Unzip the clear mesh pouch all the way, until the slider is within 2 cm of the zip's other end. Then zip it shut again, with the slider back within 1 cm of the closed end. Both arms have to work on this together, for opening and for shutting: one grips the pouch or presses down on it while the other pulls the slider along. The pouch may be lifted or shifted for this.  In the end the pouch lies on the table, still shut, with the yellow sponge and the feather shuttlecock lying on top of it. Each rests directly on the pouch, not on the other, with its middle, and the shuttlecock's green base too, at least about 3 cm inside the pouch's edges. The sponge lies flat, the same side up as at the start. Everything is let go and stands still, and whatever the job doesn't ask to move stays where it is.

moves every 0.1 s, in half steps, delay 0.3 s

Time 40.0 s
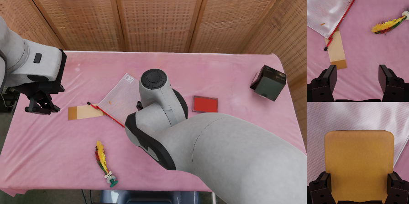C567 R503685317501600503598500478057e544552232 L435613301500600500500500400050e435543181

R493552538495496502490
R491546531
R489540524
R489538519
R489532517
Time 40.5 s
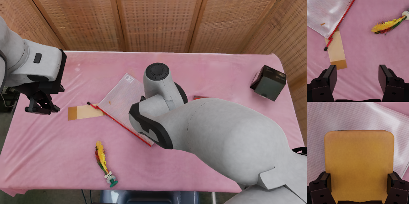C567 R505693324502600500597499476057e542557241 L435613301500600500500500400050e435543181

R490532516
R492532516
R492536516
R492538516
R492532516
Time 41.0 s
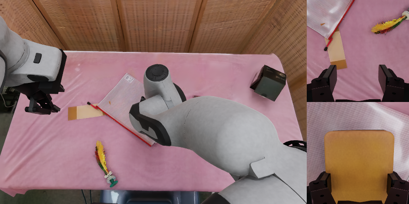C567 R505697324501600500597499476057e542559243 L435613301500600500500500400050e435543181

R491526518
R491520518
R491518518
R492518516
R492518516
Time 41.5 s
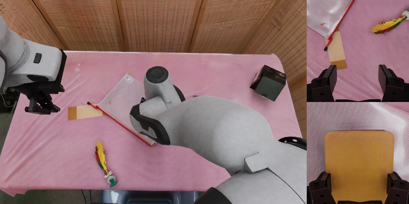C567 R505700324501600500597499476057e541561245 L435613301500600500500500400050e435543181

R493518514
R494514511
R496508505
hold
R496496499
